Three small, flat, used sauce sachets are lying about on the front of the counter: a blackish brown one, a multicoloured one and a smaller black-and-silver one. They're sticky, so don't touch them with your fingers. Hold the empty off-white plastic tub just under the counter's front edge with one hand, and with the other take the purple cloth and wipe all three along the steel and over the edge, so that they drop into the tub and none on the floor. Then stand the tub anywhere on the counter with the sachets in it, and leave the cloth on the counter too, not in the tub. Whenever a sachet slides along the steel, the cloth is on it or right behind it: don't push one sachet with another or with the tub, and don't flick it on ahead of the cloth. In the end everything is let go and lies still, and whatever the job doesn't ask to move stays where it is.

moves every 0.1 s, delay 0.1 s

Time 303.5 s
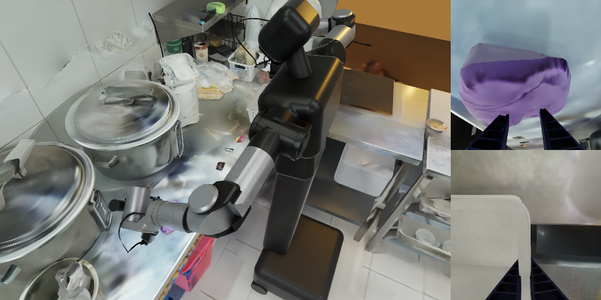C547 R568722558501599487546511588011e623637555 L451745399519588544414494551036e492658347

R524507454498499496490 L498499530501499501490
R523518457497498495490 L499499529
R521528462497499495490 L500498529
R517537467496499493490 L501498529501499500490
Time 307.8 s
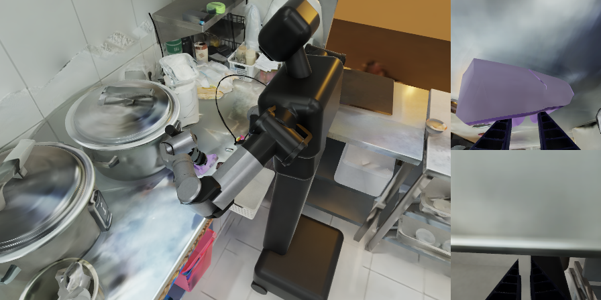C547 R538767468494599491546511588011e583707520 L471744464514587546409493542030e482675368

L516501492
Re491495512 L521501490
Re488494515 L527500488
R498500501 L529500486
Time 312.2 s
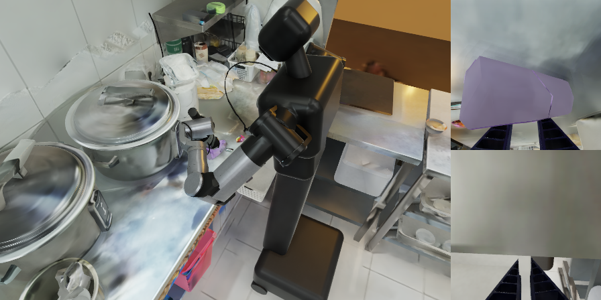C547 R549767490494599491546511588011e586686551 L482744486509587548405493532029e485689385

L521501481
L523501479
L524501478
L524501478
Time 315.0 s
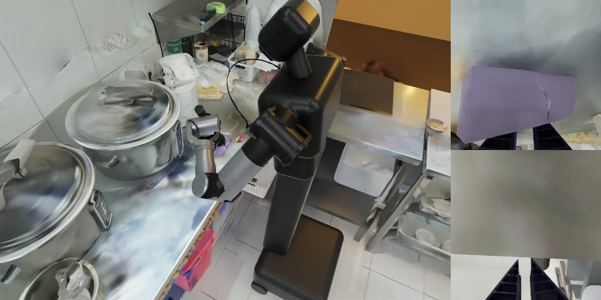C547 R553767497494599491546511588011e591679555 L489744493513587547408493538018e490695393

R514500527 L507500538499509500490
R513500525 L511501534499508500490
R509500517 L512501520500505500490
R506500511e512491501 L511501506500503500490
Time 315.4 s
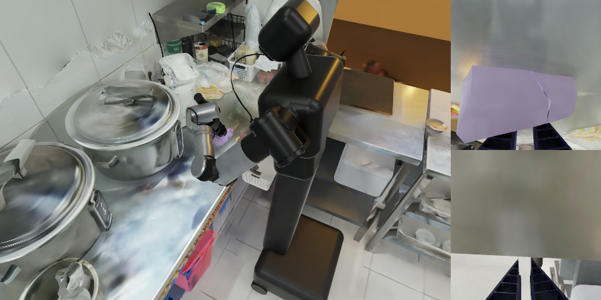C547 R558767507494599491546511588011e598670559 L493744507519587545413493549018e488694409

R502500505e508497499 L505500500
R501500503 L503500500
hold
hold
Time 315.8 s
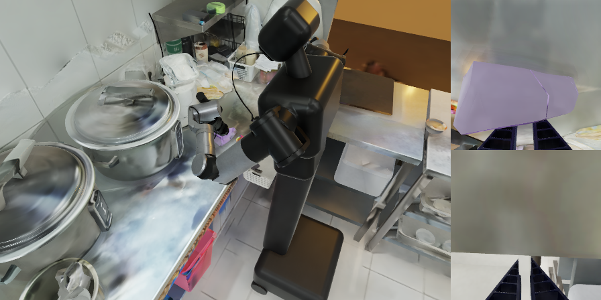C547 R559767509494599491546511588011e601668559 L495744508519588544414493550018e489694411

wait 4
L503500499
L506500497
L515500493
L521500489
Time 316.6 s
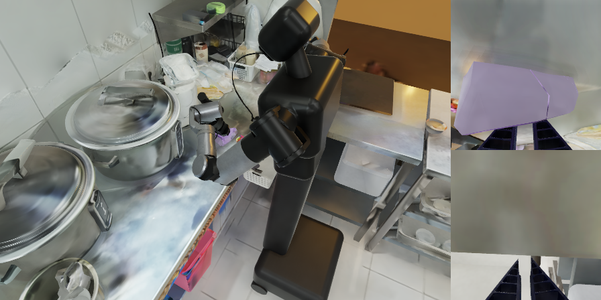C547 R559767509494599491546511588011e601668559 L497744507519587545414493550018e490695409

L526501486
L527501485
L529500485
L529500484
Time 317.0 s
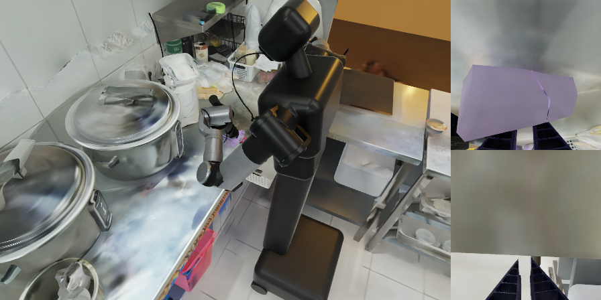C547 R559767509494599491546511588011e601668559 L508744502519587545414493550018e494699405

L529501485
L529501485
L529500485
L530500485
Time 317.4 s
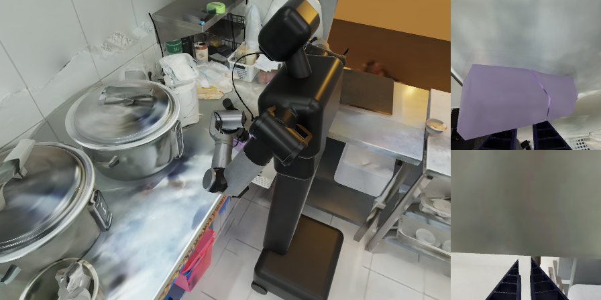C547 R559767509494599491546511588011e601668559 L519744497519587545414493550018e499702401

L529501486
L527501487
L519500490
L513500493
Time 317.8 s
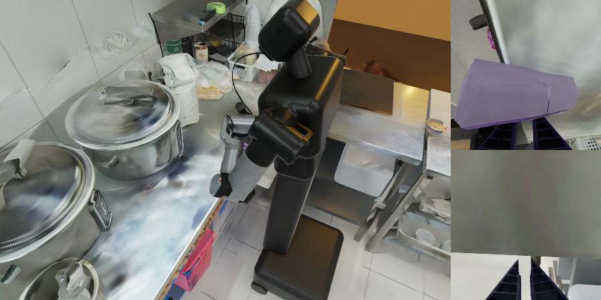C547 R559767509494599491546511588011e601668559 L528744492519587545414493550018e504705397

L502500498
L495500502e493496501
L483500508e488494505
L474501512
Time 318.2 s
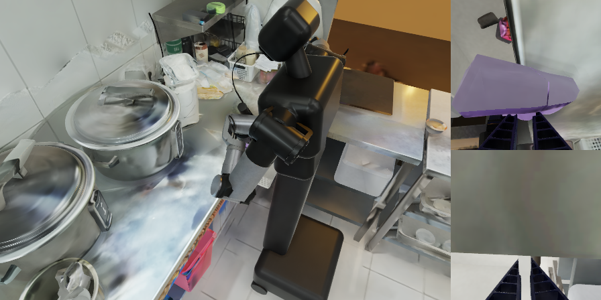C547 R559767509494599491546511588011e601668559 L531744491521587544414494551018e504705397

L466501513
L464501511
L461501505
L460501501
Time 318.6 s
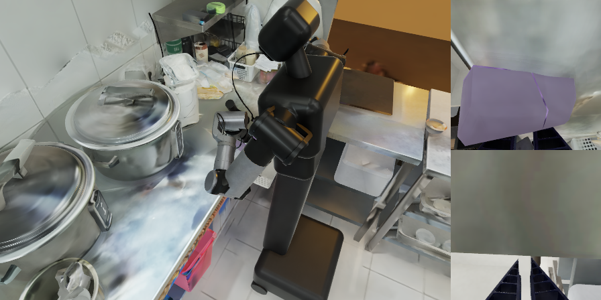C547 R559767509494599491546511588011e601668559 L522744495521587545414494551018e500703400

L463501496
L465501492
L474501492
L482501494e499499495
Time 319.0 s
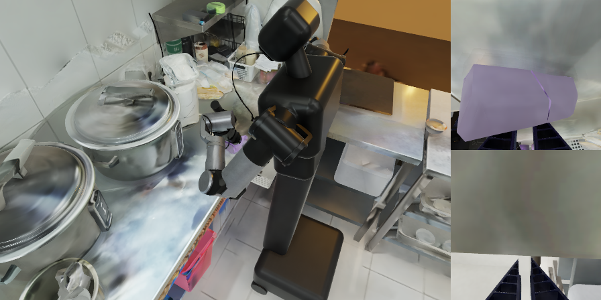C547 R559767509494599491546511588011e601668559 L508744494521587545414494551018e495700397

L490501497e501501498
L495501499
L496501500
L496500500
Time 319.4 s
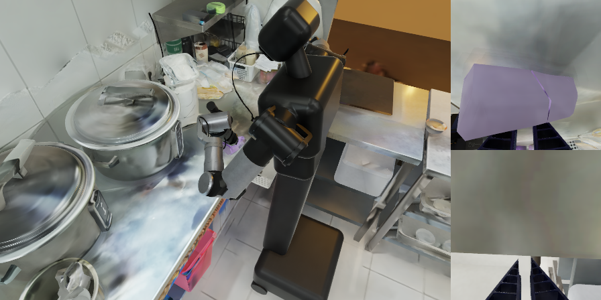C547 R559767509494599491546511588011e601668559 L505744493520587545414494551018e495700396

L496500500
L497500500
L497500499
L498500499
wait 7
R502500505
R505500509
R512500522
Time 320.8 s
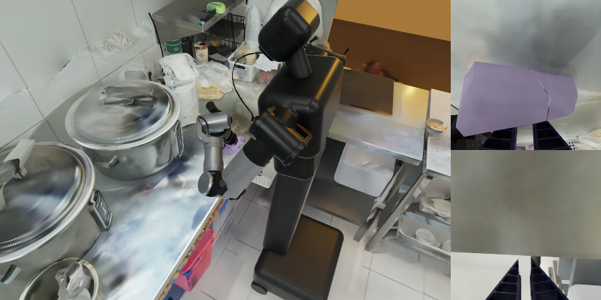C547 R560767511494599490546511588011e602666560 L505744493519587544414493550018e495699396

R518500530499500499490
R523499536499500497490
R524498534498500496490
R525496528497500493490
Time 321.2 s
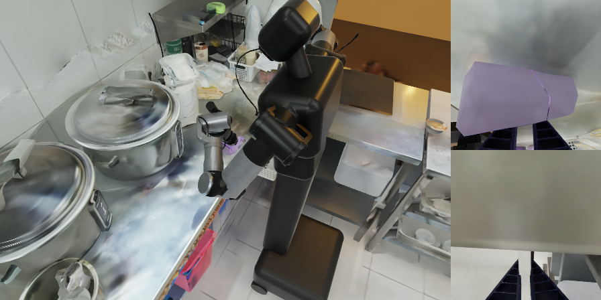C547 R567767522496599488545512588011e606655562 L505744493519587544414493550018e495699396

R526495522496500490490
R521490514494499488490
R519485511494498485490
R511478505494498487490
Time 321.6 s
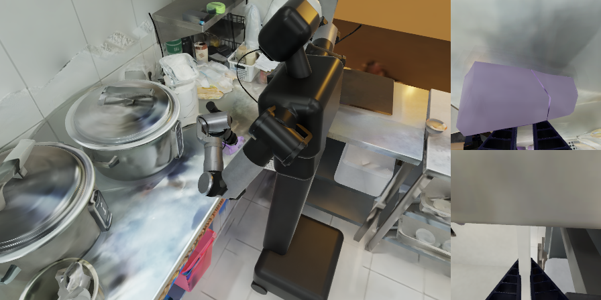C547 R577764529509598481546513588011e606647563 L505744493519587544414493550018e495699396

R503473500495499490490
R500469501498500496490
R501468503501500501490
R502464505503500505490
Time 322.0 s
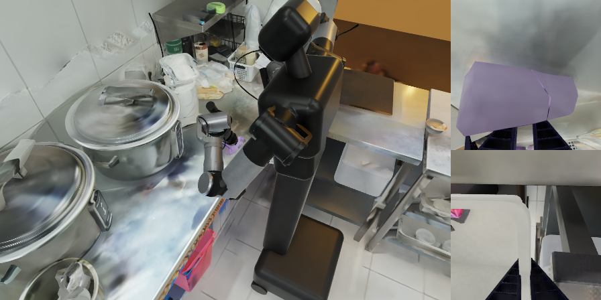C547 R580753530524594475547512588011e604643564 L505744493519587544414493550018e495699396

R501461505504500508490
R499459511504500509490
R496457515504500508490
R489460524505501507490
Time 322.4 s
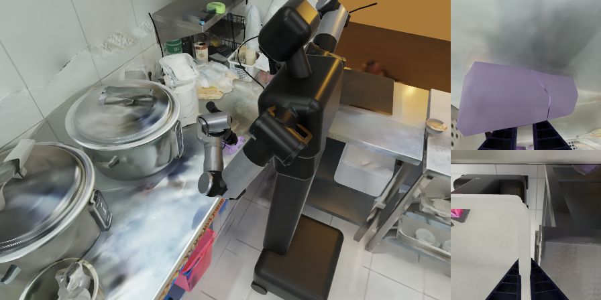C547 R580735534512597480546512588011e610620558 L505744493519587544414493550018e495699396

R484463528504501506490e502460477
R475471533503501506490e499479488
R470479536504501505490
R463489534503501505490
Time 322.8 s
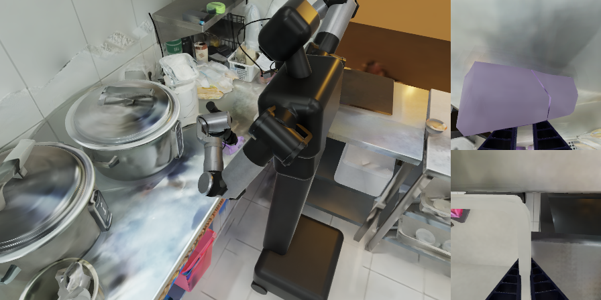C547 R573722545504599485546512588011e611607551 L505744493519587544414493550018e495699396

R458496531503500505490
R456503528502500505490
R456507527502501505490
R462512523502501504490
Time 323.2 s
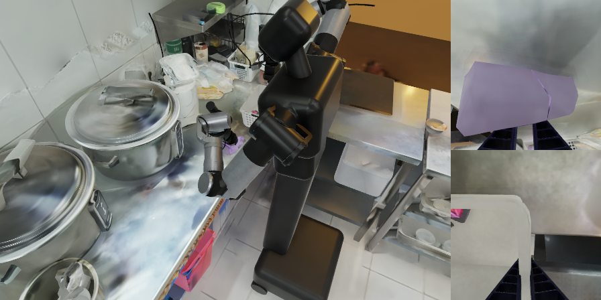C547 R558721556498599488545512588011e609615557 L505744493519587544414493550018e495699396

R469515519502501503490
R481516511
R489515506
R496510503
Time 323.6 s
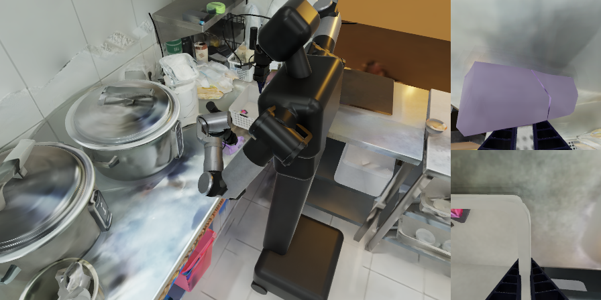C547 R545727564494599490546512588011e604629563 L505744493519587544414493550018e495699396

R499506501
R500505501
R501505500
R501504500
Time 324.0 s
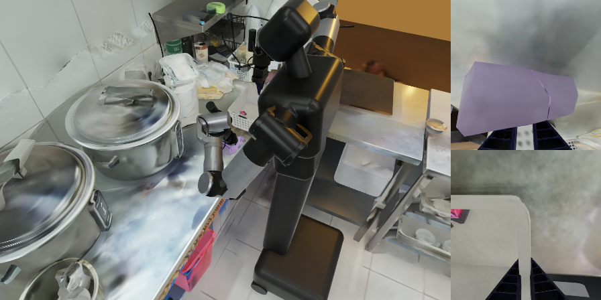C547 R545729564494599490546512588011e603632564 L505744493519587544414493550018e495699396

R502503500
R502503500
R502503500
R502503500
R502503500
R502503500
R502503500
R502503500
R502503500
R502503500
R502503500
R502503500
R502503500500500500534 L500500500500500500535
R502503500500500500534 L500500500500500500535
R502502500500500499526 L500500501500500500528
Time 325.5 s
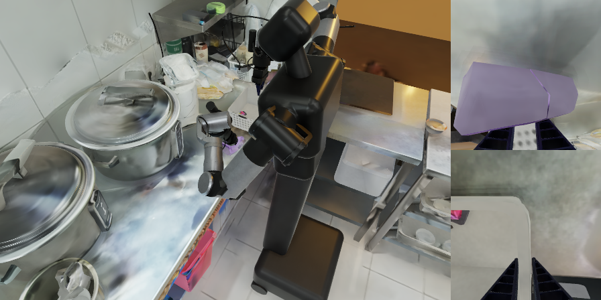C547 R544730564493599490546512588018e604632564 L505744493519587544414493550024e495699396

R500500500501500500507 L500500501500500500509
hold
hold
hold
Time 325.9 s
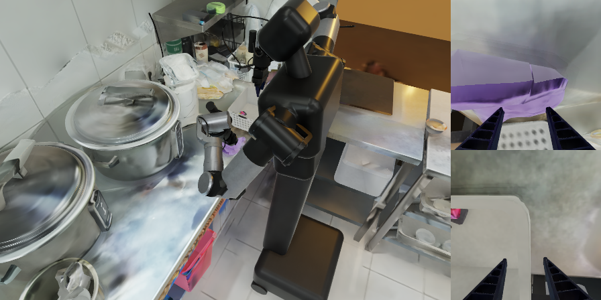C547 R545730564493599491546511588043e604632563 L504744493519588544414494550051e495699396

R501496501 L500496500
R501492501 L500493500
R501480502 L500481501
R500471503 L499471502
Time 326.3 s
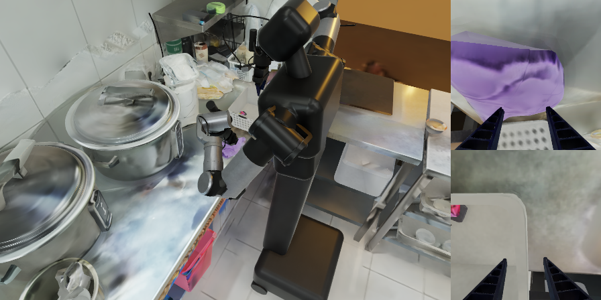C547 R545729565494599491546511588043e604631563 L505744492519588544414494550051e494699397

R500462505 L495461505
R500458504 L493456505
R499466504 L493464506
R499477504 L496476505
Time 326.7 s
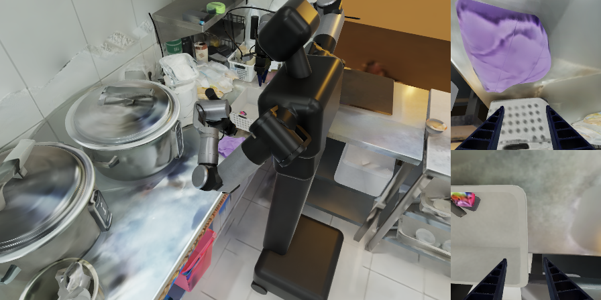C547 R546713566494599490546512588043e606622561 L503729493519588543414494550051e489695401

R500489502 L499488503
R498496501 L500494502e493494498
L501497501e495495497
L500498501
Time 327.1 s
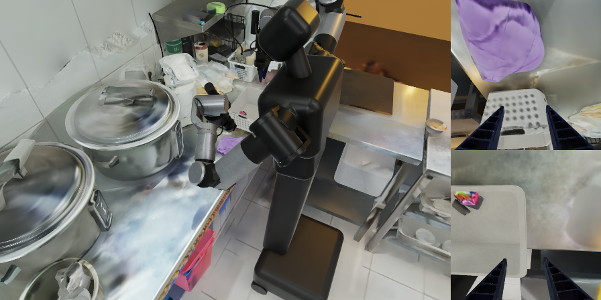C547 R547709567494599491546511588043e607620560 L502725494519588544414494550051e486693402

L502498502
L502498501
L501498501
hold
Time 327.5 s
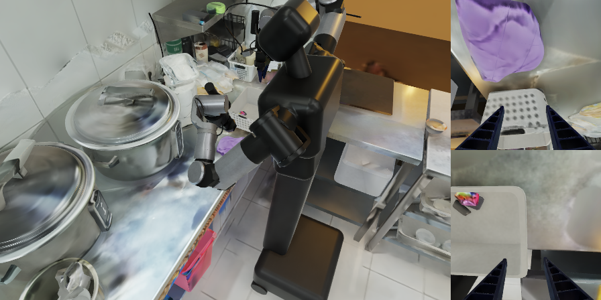C547 R546709567493599491546511588043e607620560 L502725494519588544414494550051e486692402

hold
hold
hold
hold
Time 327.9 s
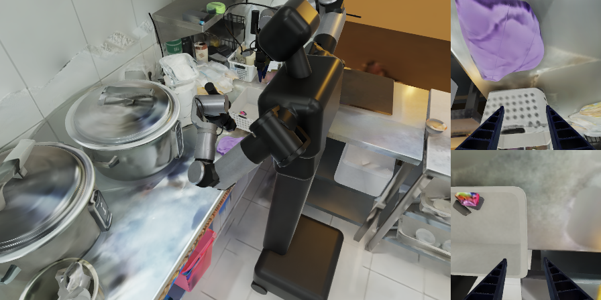C547 R546709566493599491546511588043e607620560 L502724494519588544414494550051e486692402

hold
hold
hold
hold
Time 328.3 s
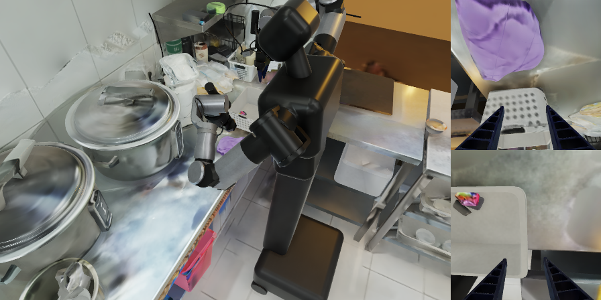C547 R546709566493599491546511588043e607620560 L502724494519588544414494550051e486692402

hold
hold
hold
hold
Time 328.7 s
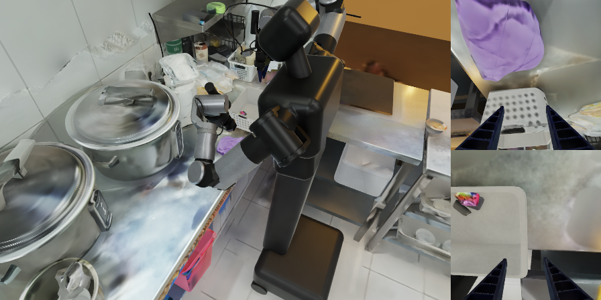C547 R546709566493599491546511588043e607620560 L502724494519588544414494550051e486692402

done
